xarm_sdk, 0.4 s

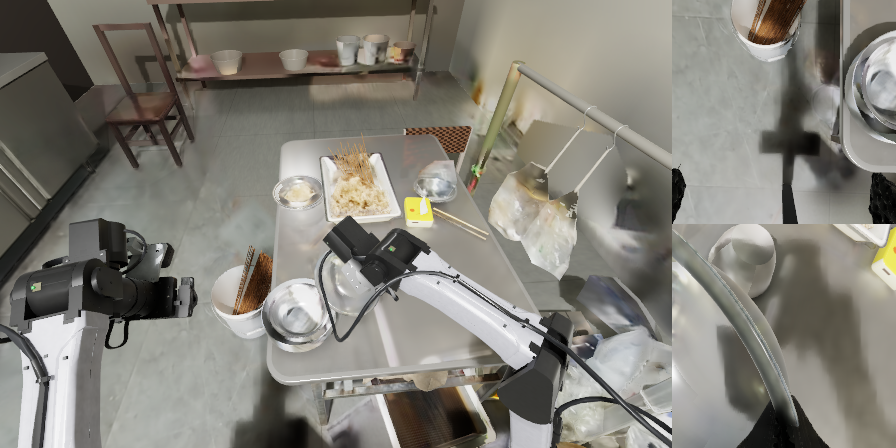R 376 -45 253, 62 -10 -77, 36 -85 39, 3. L 275 353 315, 46 -1 -89, 1 -100 2, 94. Camera -50 48 838, 69 -3 -72, -6 -100 -2
right.set_servo_cartesian([375.7, -44.7, 253.2, 153.2, -29.8, 36.8])
right.set_gripper_position(27)
left.set_servo_cartesian([275.2, 352.8, 315.3, 179.0, -27.2, 1.0])
left.set_gripper_position(850)

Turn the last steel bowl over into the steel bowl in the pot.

right.set_servo_cartesian([371.7, -10.3, 209.3, 174.9, -20.6, 15.4])
right.set_gripper_position(0)
left.set_servo_cartesian([275.2, 352.7, 315.4, 179.0, -27.2, 1.0])
